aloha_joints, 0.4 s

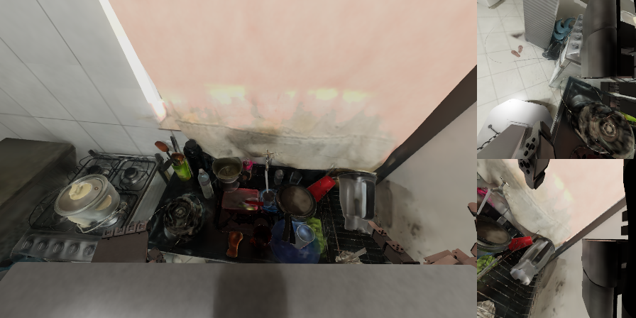R joints 77 -81 26 62 -106 -144 -17, 184 -449 448, 93 0 -37, 0 100 2, 162, tips -101 4 163, -213 -171 119, -193 -198 119, -52 -80 42, -34 -101 42. L joints -29 -87 -43 131 118 -58 106, 140 325 271, -21 12 -97, 51 86 0, 129, tips -106 23 157, -176 161 136, -153 183 138, -46 83 41, -29 103 40. Torso joints 142. Base. Camera 36 1 915, 66 1 -76, 1 -100 -1
[-0.505, -1.517, -0.745, 2.280, 2.061, -1.004, 1.852, 0.77, -0.106, 0.023, 0.157, -0.176, 0.161, 0.136, -0.153, 0.183, 0.138, -0.046, 0.083, 0.041, -0.029, 0.103, 0.040, 1.353, -1.409, 0.451, 1.089, -1.844, -2.522, -0.301, 1.00, -0.101, 0.004, 0.163, -0.213, -0.171, 0.119, -0.193, -0.198, 0.119, -0.052, -0.080, 0.042, -0.034, -0.101, 0.042, 0.142, 0.000, 0.000, 0.000]

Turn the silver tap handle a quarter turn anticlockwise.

[-0.505, -1.517, -0.745, 2.280, 2.061, -1.004, 1.852, 0.76, -0.106, 0.024, 0.157, -0.176, 0.160, 0.136, -0.153, 0.182, 0.138, -0.047, 0.084, 0.040, -0.029, 0.103, 0.040, 1.353, -1.409, 0.451, 1.089, -1.844, -2.522, -0.301, 1.00, -0.100, 0.004, 0.163, -0.213, -0.171, 0.120, -0.193, -0.198, 0.119, -0.052, -0.080, 0.041, -0.035, -0.101, 0.042, 0.142, 0.002, 0.004, 0.039]
